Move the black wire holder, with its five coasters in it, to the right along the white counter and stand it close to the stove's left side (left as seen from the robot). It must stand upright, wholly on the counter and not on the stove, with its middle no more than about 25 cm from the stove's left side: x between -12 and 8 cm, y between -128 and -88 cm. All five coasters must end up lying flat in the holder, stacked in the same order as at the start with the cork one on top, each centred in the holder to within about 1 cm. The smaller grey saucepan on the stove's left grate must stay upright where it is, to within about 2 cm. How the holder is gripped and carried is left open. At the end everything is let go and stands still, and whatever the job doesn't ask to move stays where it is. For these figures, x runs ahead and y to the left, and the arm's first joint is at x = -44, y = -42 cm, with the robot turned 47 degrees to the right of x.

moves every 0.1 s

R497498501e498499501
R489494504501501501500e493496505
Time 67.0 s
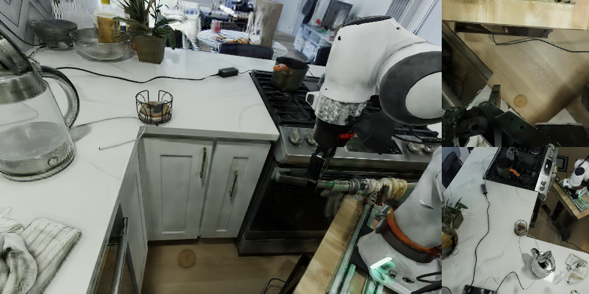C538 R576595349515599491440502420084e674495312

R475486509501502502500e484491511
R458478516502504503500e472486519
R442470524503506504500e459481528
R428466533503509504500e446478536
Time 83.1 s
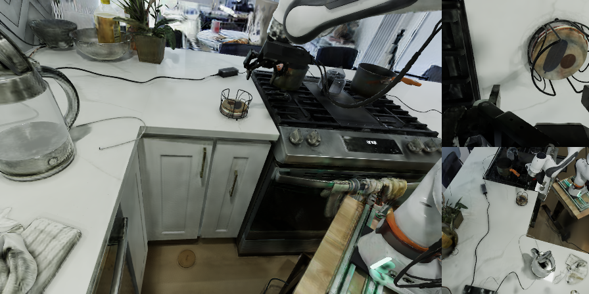C538 R545577449489597523401491489084e633489348

R499497501
R499498501
hold
hold
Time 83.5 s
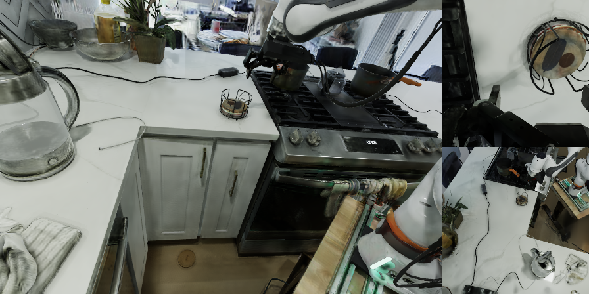C538 R545576449489597523401491489084e633489348

hold
hold
hold
hold
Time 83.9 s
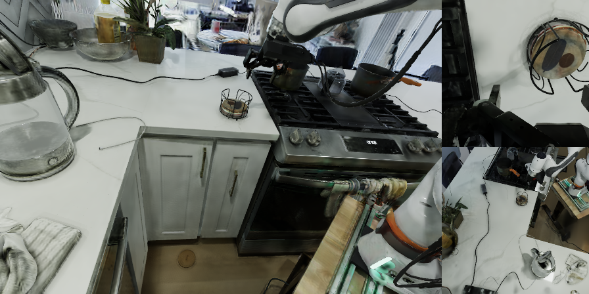C538 R545576449489597523401491488084e633489348

hold
hold
hold
hold
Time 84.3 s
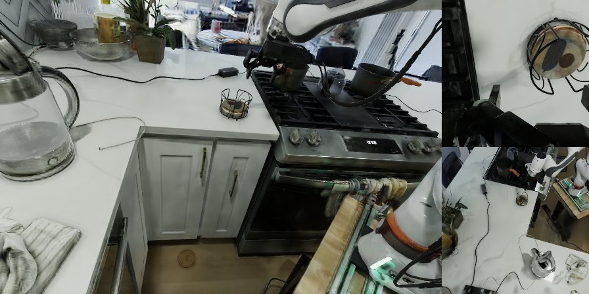C538 R545576449489597523401491488084e633489348

hold
hold
hold
hold
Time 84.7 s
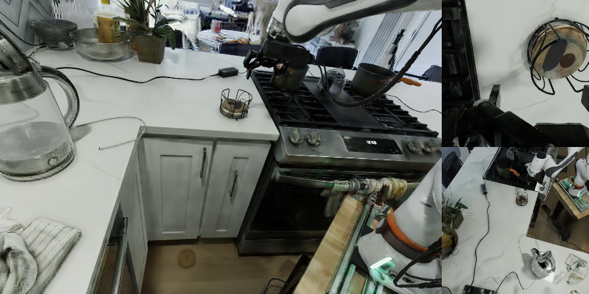C538 R545576449489597523401491488084e633489348

done
